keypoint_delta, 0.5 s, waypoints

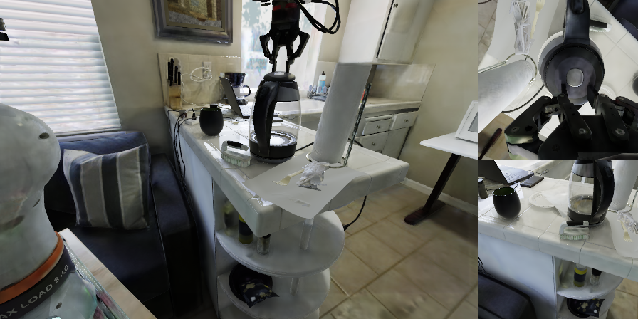R 121 -4 626, -1 100 -2, -89 0 45, 36. Camera 579, 1 42 91, 100 -2 0

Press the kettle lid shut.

R501515501507500501499500505
